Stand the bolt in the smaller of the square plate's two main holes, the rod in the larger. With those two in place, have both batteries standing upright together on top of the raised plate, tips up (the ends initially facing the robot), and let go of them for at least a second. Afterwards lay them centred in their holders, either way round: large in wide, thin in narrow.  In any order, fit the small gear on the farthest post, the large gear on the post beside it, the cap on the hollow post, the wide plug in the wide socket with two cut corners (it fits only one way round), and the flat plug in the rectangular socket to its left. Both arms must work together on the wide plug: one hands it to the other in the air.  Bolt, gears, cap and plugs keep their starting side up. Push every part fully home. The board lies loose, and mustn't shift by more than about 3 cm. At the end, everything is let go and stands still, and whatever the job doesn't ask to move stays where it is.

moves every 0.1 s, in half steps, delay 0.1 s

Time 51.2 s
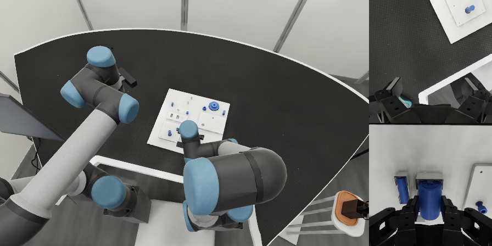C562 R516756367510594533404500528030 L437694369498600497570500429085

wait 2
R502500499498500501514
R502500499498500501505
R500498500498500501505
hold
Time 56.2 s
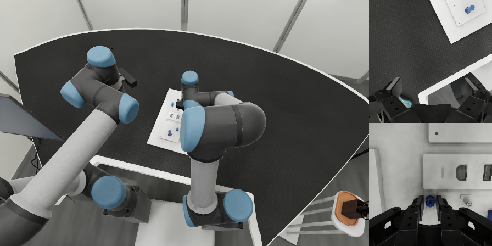C562 R511760406499600499404500529019 L437694369498600497570500429085

R499502498500500500481
R499500498499500498488
R499494498499500498488
R500486500500500500488
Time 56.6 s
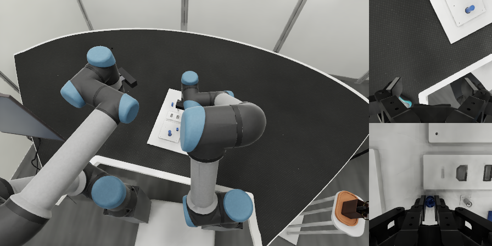C562 R511760406500600499404500529012 L437694369498600497570500429085

R492466503
R486446507
R459450517
R441464526
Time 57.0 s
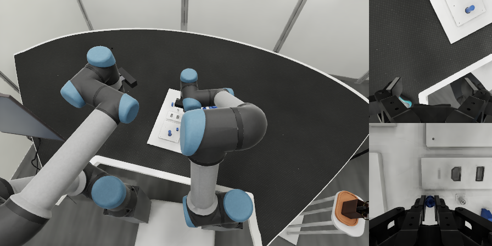C562 R509755406500600499404500529012 L437694369498600497570500429085

R433488527
R442502523
R465510515
R484508510
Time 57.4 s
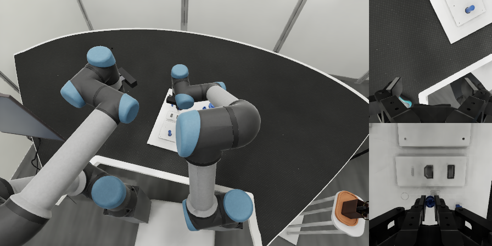C562 R498754409500600499404500529012 L437694369498600497570500429085

R498502505
hold
hold
hold
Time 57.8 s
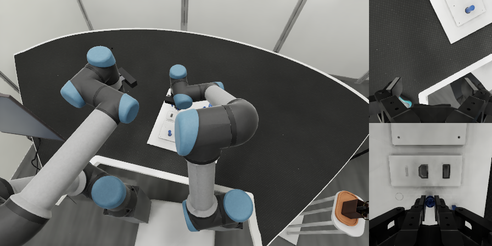C562 R497755410500600499404500529012 L437694369498600497570500429085

hold
R498500501
R500502500
R499504498
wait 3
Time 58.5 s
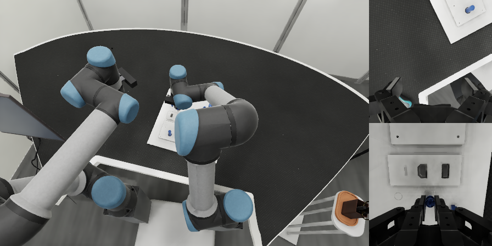C562 R497755410500600500404500529012 L437694369498600497570500429085

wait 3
R502502499
R502504499
R500504500
R500504500
R501504502
hold
R500502500
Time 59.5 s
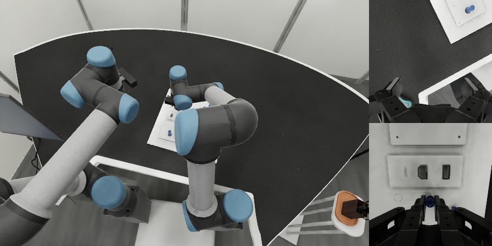C562 R497756410500600499404500529012 L437694369498600497570500429085

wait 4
R500502500
hold
R501504502
R501506502
R500506500
hold
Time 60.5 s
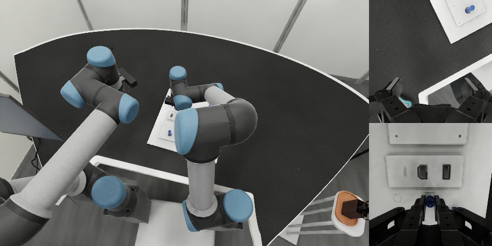C562 R497757410500600499404500529012 L437694369498600497570500429085

hold
hold
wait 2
R500500500500500500514
R500500500500500500509
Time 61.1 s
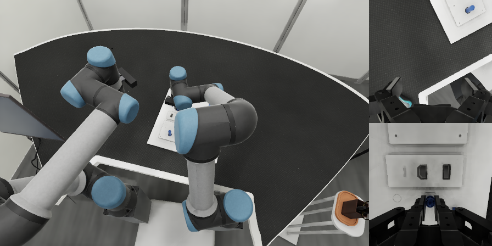C562 R497757410500600500404500529012 L437694369498600497570500429085

R500500500500500500509
hold
hold
hold
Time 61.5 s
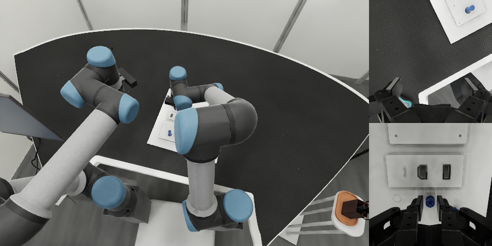C562 R497757410500600500404500529021 L437694369498600497570500429085

hold
R500492500
R500486500
R501464502
R499444504
R495444510
R490458514
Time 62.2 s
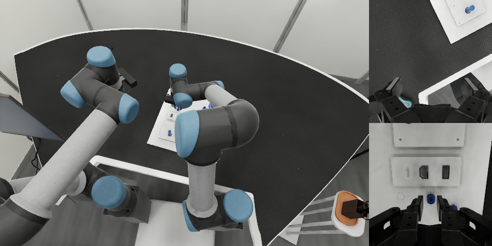C562 R497752410500600499404500529021 L437694369498600497570500429085

R476478532
R462484548502502499500
R457492552502502499505
R463494545502504499505
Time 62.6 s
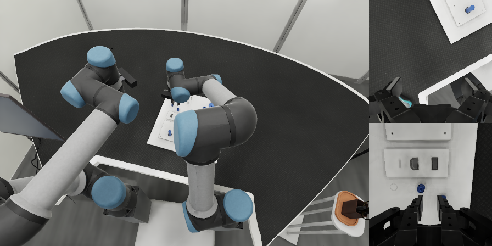C562 R494749414500600499404500529021 L437694369498600497570500429085

R478496527
R488496515
R497496503
R497496503
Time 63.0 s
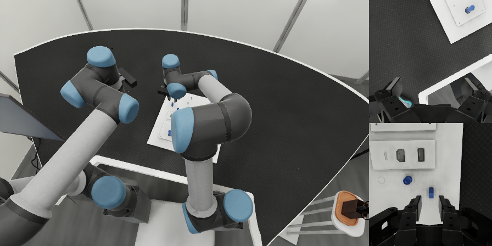C562 R489748419500600499405500531026 L437694369498600497570500429085

R497496503
R499498503
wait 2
R500504500
R500510500
R500528500
